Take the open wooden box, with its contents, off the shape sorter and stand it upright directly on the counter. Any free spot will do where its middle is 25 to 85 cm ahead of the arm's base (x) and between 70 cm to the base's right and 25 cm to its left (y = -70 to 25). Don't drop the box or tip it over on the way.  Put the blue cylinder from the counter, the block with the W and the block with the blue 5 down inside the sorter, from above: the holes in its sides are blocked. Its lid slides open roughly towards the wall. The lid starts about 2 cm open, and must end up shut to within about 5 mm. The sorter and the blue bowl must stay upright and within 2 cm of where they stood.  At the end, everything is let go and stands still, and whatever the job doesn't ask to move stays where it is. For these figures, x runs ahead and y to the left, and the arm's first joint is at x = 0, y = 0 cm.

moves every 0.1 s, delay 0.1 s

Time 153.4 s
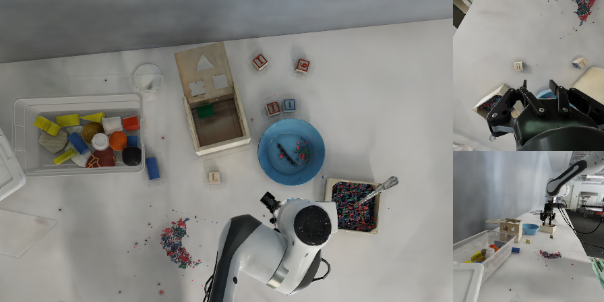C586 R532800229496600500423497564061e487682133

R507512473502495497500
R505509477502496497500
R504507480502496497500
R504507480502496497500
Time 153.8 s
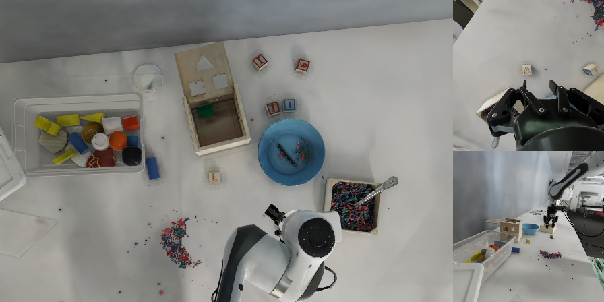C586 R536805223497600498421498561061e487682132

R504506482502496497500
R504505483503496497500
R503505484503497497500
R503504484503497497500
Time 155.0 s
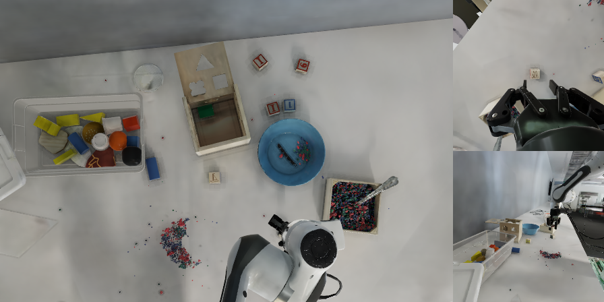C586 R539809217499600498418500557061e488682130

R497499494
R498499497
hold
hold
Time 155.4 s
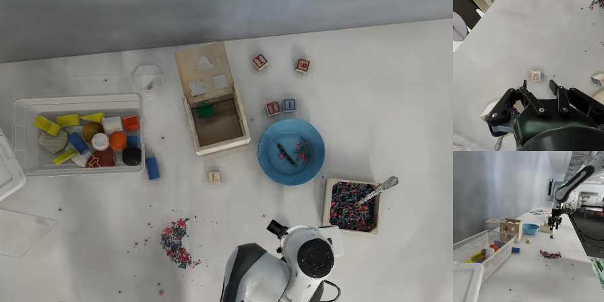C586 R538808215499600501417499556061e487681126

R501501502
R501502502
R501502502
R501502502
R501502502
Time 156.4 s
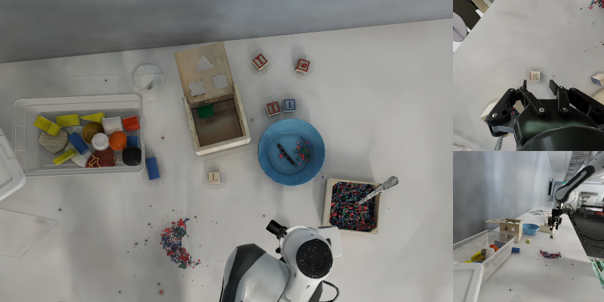C586 R538808215499600500417499556061e487681126

R502499501
R502499502
R500509501500498500500
R499517500499497500500
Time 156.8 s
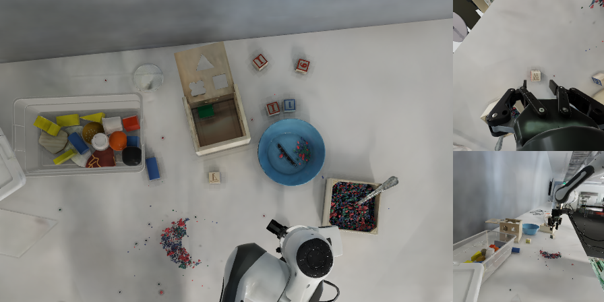C586 R538809215500600500417500556061e488681127

R498523499499496500500
R497522498500496500500
R497520498500497501500
R496517497501497502500
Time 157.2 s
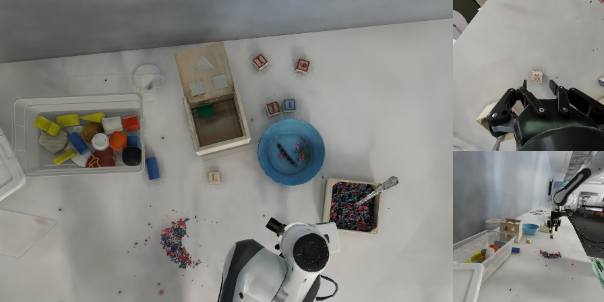C586 R539814216502600499416502555061e488682132

R495514497501498502500
R495510497502498502500
R494510497502499502500
R493510497502499503500
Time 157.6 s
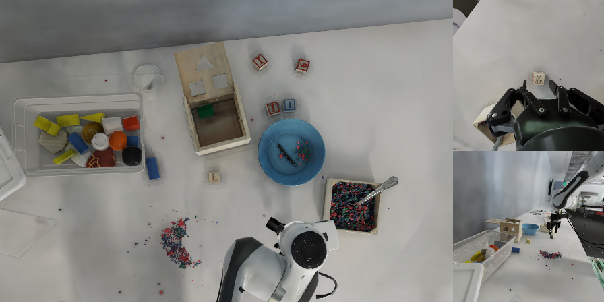C586 R539817216502600498416503554061e488683135

R493510497502499503500
R493510497502499503500
R494509497502499503500
R494507497502499503500
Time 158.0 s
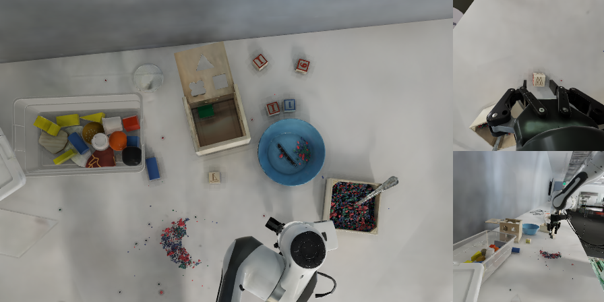C586 R539820216502600499416503554061e488683136

R494505497502499503500
R494504497502499502460
R493503497502499502460
R493503497501499502460
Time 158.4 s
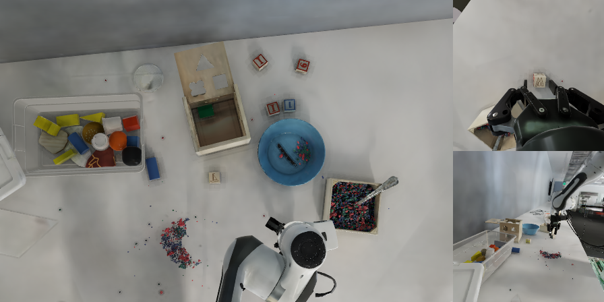C586 R539820216502600499415502553054e488683137

R493502497501499503460
R494502497501499502462
R496501498501500502471
R496501498501500501471
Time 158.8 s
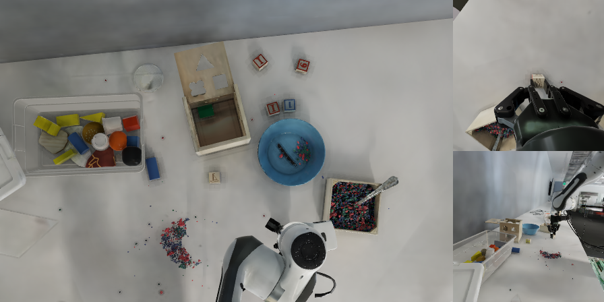C586 R538821216501600499415501553029e488683137

R496501498501500501471
R496501498
R496501497
R497501497
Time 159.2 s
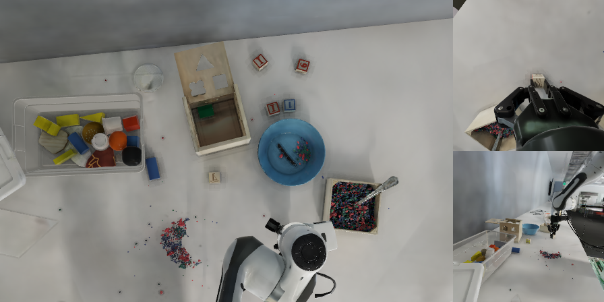C586 R538821216501600500415500553029e488683137

R497501497
R498501498
R498501498
R499501498
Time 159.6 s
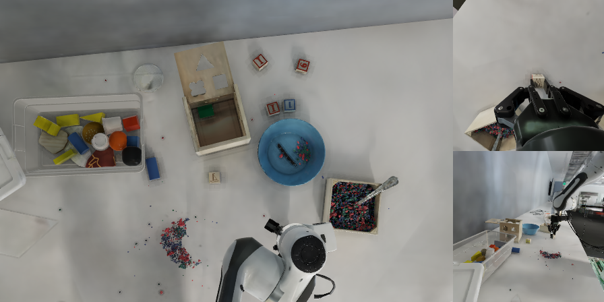C586 R538821215500600501415500553029e488683136

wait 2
R499485500
R498468502
R491450515498499501490
R487433529
R484425544498500500490
R482424551497500499490
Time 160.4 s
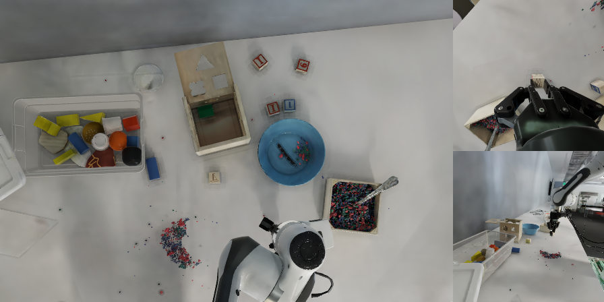C586 R532812218497600499414498551029e487682131

R481430556495500499490
R481437559495501499490
R484449557495502499490
R487461554495502499490
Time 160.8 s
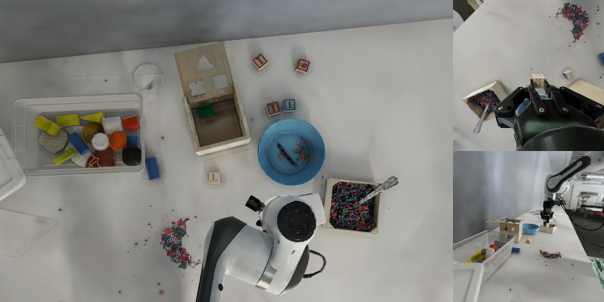C586 R522790234495600497413497549029e485682132

R489469551494502499490
R495478542495502499490
R493480543495502499490
R491480545496502499490
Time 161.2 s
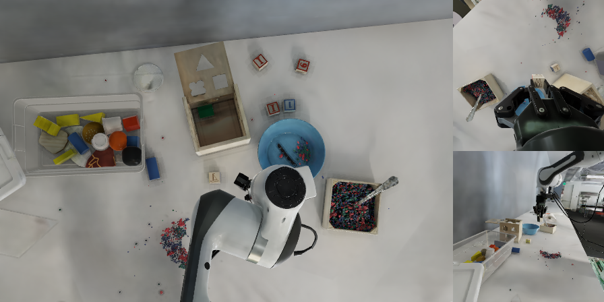C586 R517785243494600494413498549029e484683138

R488477549496502499490
R491480543496502499490
R489482544496502499490
R488484546496502499490
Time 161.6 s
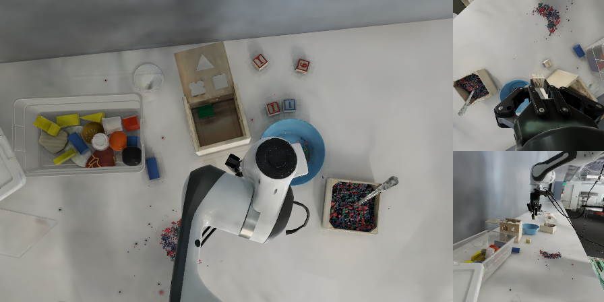C586 R511780254493599492412498548029e483686148

R486484551496502499490
R489486544497502499490
R488488546497502499490
R487490547496502499490
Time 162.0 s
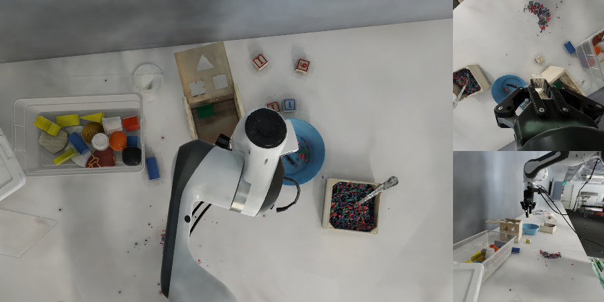C586 R506778263491599490412497548029e482690156

R484490551496502499490
R488492545497502498490
R487497546496502498490
R485501546496502498490
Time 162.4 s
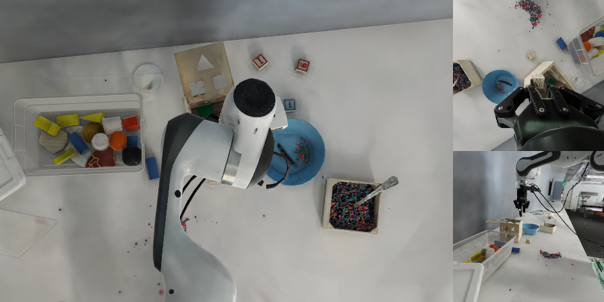C586 R500777273490599488412497548029e481696166

R483503549496502499490
R484516542496502499490
R487528534496501499490
R493528524497502499490
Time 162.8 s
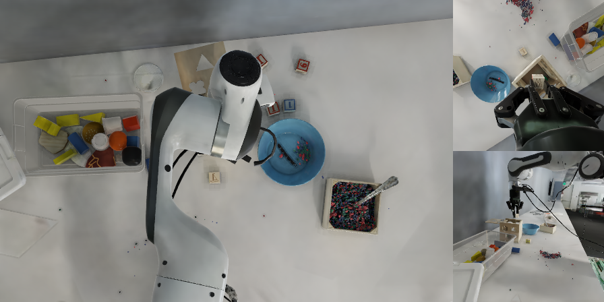C586 R494780283489598485412498547029e480705176

R497529515497502499490
R500524509498502499490
R501521507
R501515507
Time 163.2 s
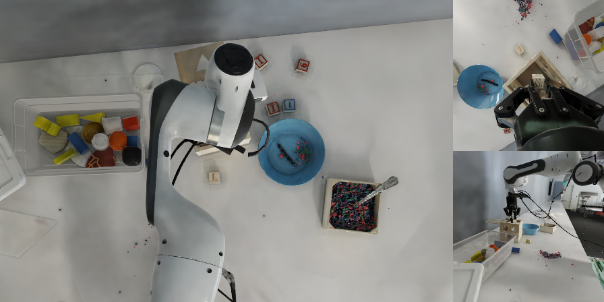C586 R491791285489597480412499547029e480711181

R501514506502502498490
R500512505502502498490
R500511504
R500509503
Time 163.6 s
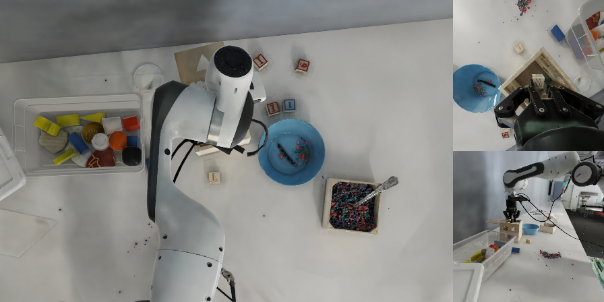C586 R491796285489597481412499547029e480711182

R500507502
R500506502
R500506502
R500504503
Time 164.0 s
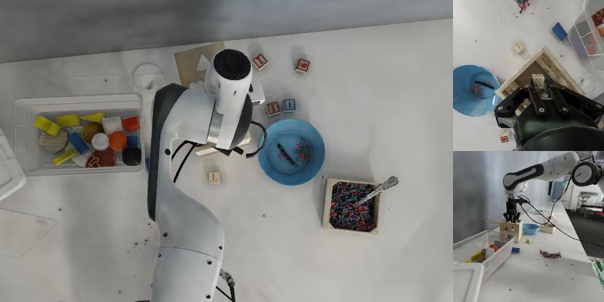C586 R491800285489597481412499547029e479711182

R500501503
R500498504
R501497504
R501496504
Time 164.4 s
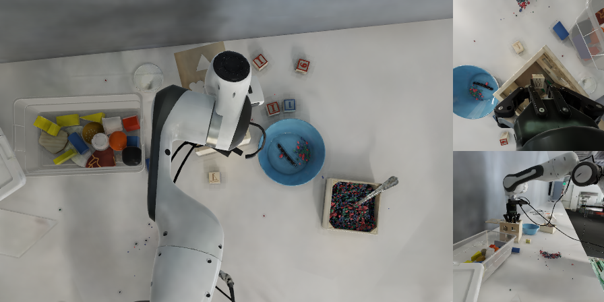C586 R491802285489597480412500547029e479711182

R501496504
R501496503
R501496502
R501496501
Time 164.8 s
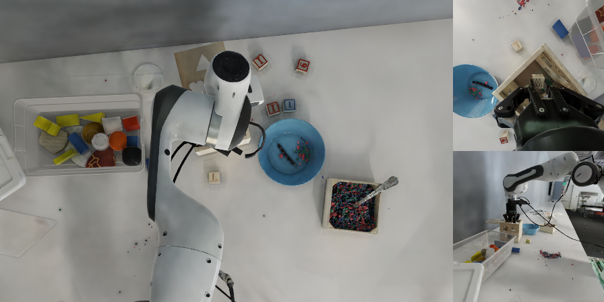C586 R491801286489598482412499548029e479711182

R501497500
R502498500
R502500499
R502501499
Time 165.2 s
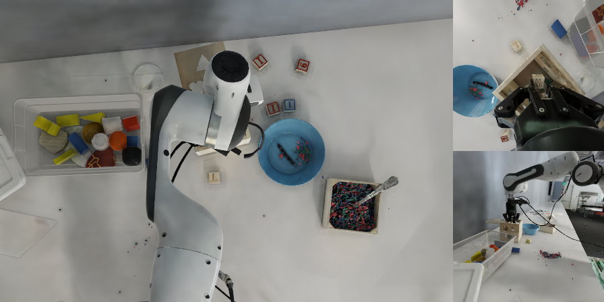C586 R490800286489598482413499548029e479711182

R502501499
R502501499
hold
hold
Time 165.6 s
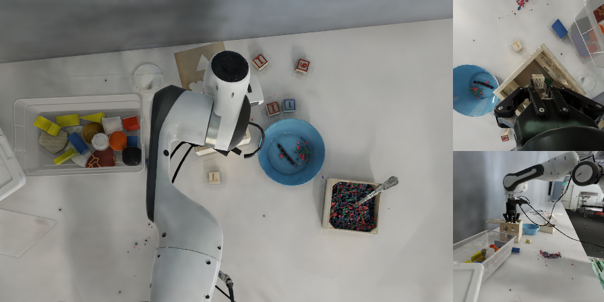C586 R491800286490598482412500548029e479711182

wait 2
R500509498
R499516497
R499520497
R499517498
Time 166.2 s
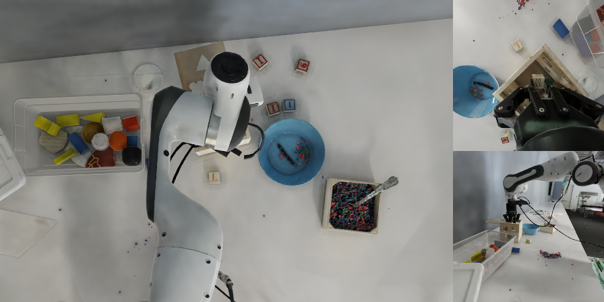C586 R491802285490598482412500548029e479711182

R500515499
R500513500
R500512501
R500512501
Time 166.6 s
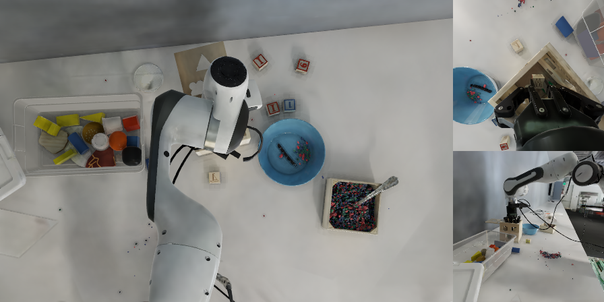C586 R491807284490598481413501549029e479711182

R500511501
R500511501
R500511502
R499508502501499501514
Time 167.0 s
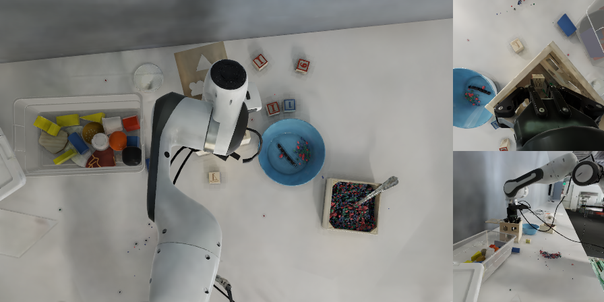C586 R491810283491598481413501549029e478711182

R499506503501498501510
R499504504501498501510
R500503504
R500503504
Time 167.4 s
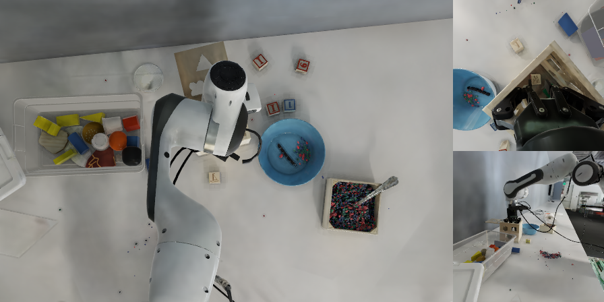C586 R491810283491598481413501549039e478711182

R500503504
R500503504
R500503503
R500502503
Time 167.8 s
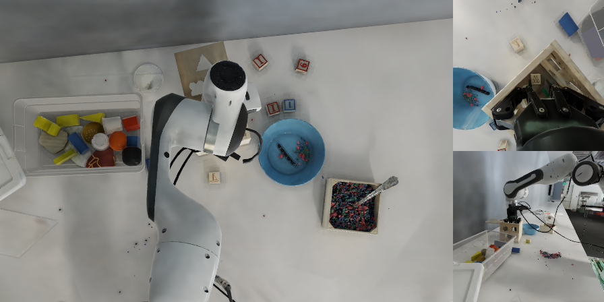C586 R491811283491598482412501548039e478711182

R500501502
R500500502
R499499502
R499499502
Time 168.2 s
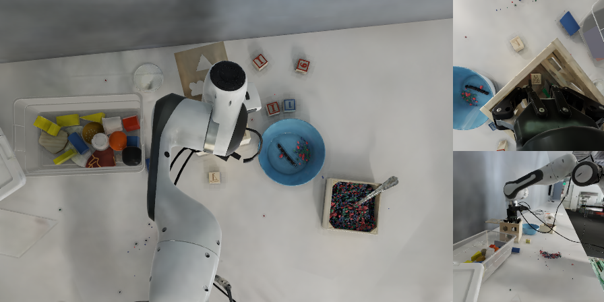C586 R491811283491598482412501547039e478711182

R499499502
R499499502
R499499502
hold
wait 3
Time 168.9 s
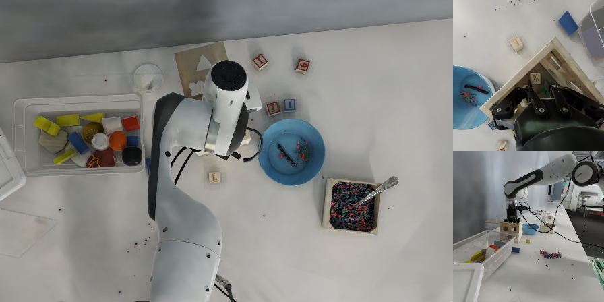C586 R491811284490598482412500547039e479712182

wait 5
R501489501
R502479502
R504459505
R506443508
